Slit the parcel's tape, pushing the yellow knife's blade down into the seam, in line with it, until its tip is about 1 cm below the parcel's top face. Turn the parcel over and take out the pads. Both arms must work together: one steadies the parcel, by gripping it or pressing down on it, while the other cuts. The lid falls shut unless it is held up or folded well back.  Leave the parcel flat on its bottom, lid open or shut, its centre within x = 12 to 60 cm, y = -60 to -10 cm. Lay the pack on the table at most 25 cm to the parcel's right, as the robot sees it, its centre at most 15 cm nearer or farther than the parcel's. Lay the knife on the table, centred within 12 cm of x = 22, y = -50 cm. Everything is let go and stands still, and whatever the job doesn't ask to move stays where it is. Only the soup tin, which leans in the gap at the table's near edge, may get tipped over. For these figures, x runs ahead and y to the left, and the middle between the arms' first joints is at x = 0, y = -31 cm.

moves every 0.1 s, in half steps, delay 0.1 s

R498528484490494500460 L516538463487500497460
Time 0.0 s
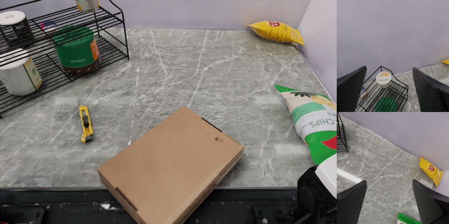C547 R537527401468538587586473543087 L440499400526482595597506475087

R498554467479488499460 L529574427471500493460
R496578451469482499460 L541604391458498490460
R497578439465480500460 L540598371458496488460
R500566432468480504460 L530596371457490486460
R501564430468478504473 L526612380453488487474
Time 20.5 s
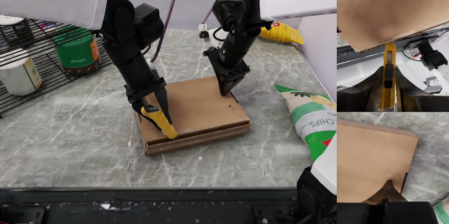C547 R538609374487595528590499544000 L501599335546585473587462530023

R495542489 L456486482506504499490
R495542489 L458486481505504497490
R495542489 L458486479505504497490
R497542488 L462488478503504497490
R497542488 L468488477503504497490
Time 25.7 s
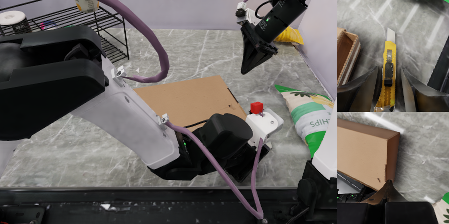C547 R552599385451587504583545533000 L553622333578540548552499415045

L498510499
L496510499
L496512499
L496474499
L496438499
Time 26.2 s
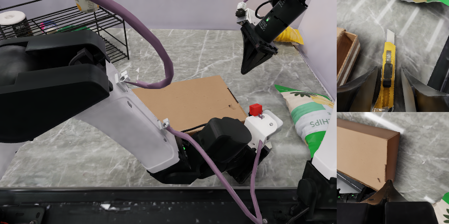C547 R552599385451587504583545533000 L553622333578539549553499415045

L486382503495498503500
L479328507493494504500
L450308525481484498500
L426310541470474495500
L378356557455462501500
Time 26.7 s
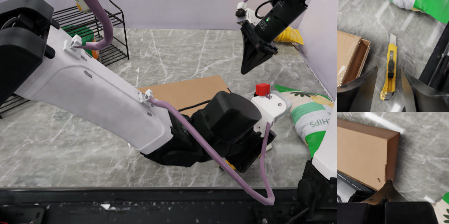C547 R552599385451587504583545533000 L547602333575545549556497417045

L344404571442454508500
L323440568431450511460
L317452559423446506460
L316468549420442501468
L317476543419440495500
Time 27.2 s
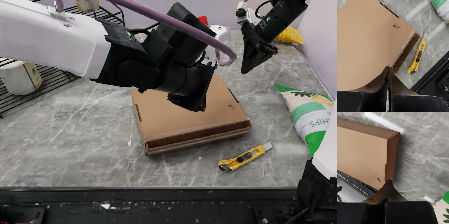C547 R552599385451587504583545533000 L516592350553567552581477446000

L326496537419438489500
L333512531422438484500
L337530525423436482500
L340546519423436480500
L395528499442456483500
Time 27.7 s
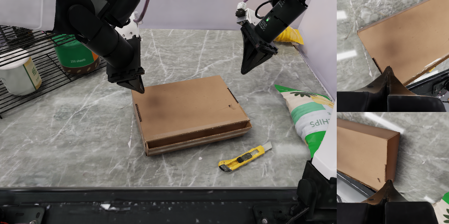C547 R552599385451587504583545533000 L484598363536584540593463495000

L453506485463478484500
L501494471479496489500
L513490470485504489500
L509490477490502492500
L507490480490502492500
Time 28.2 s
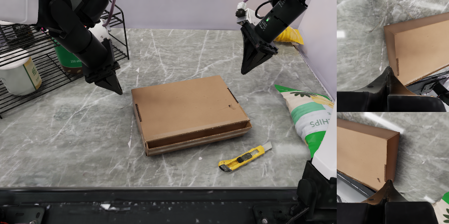C547 R552599385451587504583545533000 L474601364535588531590459516000

L504490484493500496500
L504490491
L501490498
L502488501
L503488505
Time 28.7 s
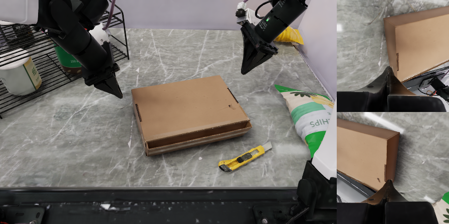C547 R552599385451587504583545533000 L474601361536590526589459519000

L501488506
L502488508
L502488508
L502488508
L501490506
L501492504
L500496502
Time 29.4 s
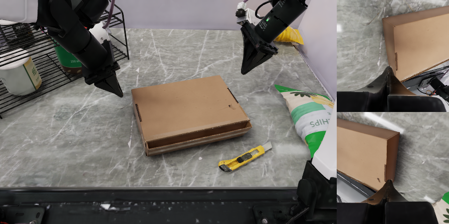C547 R552599385451587504583545533000 L475600362537589527589458518000

L500498502
L499500502
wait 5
R495532503484502496500 L497530511486500495500
R488564511469502491500 L493562520471500491500
R487588505452502487500 L498590517455502486500
R485596491440502484500 L500612510445502485500
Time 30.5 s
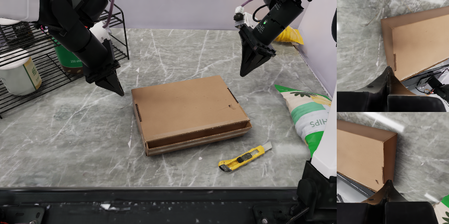C547 R551607387453588496584546530000 L474604365538590521587457523000

R486580483449502484500 L512600497451506483500
R487558489462504487500 L521574493461506483500
R480530493479504491500 L528544495476506485500
R472512495490504494500 L533526498485504489500
R460494487493504496500 L539510501490504492500
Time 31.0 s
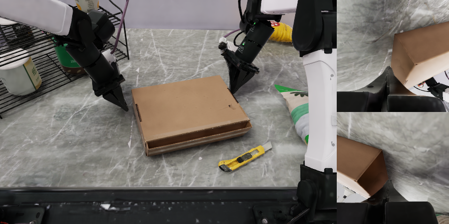C547 R548620386459588477587545521000 L476618366543590501586459531000

R451486485493504498500 L546504503490502494500
R455484484495504497500 L546504501491502496500
R462482487496506499500 L537508493487500497500
R465482490497506503500 L534508496490500494500
R464480494499504506500 L534508498494500491500
